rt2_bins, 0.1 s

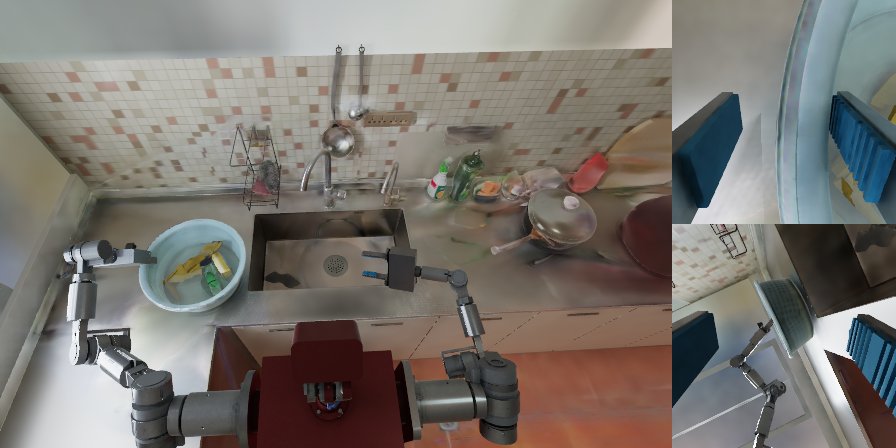R 457 -143 345, 31 93 -21, -44 -5 -89, 74. L 518 625 317, 41 -14 -90, -2 -99 14, 48. Camera -97 -2 1413, 56 -3 -83, -5 -100 1

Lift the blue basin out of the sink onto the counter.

0 128 128 128 128 128 128 1 129 133 128 131 126 126 100
